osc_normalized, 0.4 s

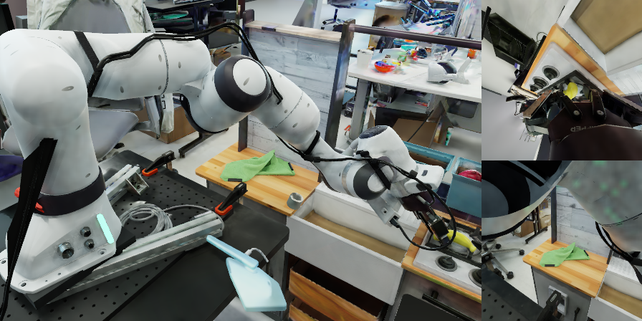R 648 -542 47, 22 -58 -79, 75 62 -25, 50. Camera -227 -594 722, 66 54 -53, 63 -77 0

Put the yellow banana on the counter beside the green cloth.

[0.000, 0.002, 0.000, -0.003, -0.003, 0.002, 0.77]
